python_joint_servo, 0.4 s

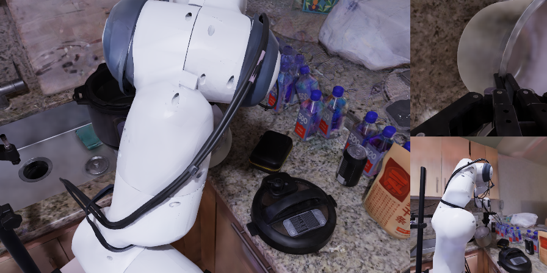R joints 3 19 31 -111 -10 123 -56, 504 316 200, -7 -2 -100, -99 -9 7, 7. Camera -124 -239 921, 51 47 -72, 68 -73 0
arm.servo_j([0.055, 0.334, 0.534, -1.936, -0.174, 2.152, -0.985])
arm.gripper.move(0.007)

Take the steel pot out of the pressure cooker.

arm.servo_j([0.106, 0.518, 0.483, -1.697, -0.269, 2.145, -0.993])
arm.gripper.move(0.000)
